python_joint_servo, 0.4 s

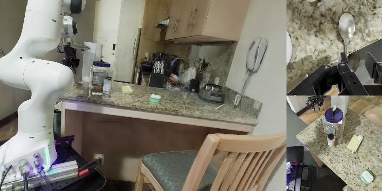R joints 34 14 22 -104 -14 108 -48, 369 448 75, 5 -21 -98, -95 -30 2, 32. Camera -219 -652 319, 75 60 -27, 65 -74 16
arm.servo_j([0.597, 0.243, 0.381, -1.819, -0.252, 1.890, -0.833])
arm.gripper.move(0.032)

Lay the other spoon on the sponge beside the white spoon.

arm.servo_j([0.605, 0.262, 0.381, -1.824, -0.263, 1.927, -0.808])
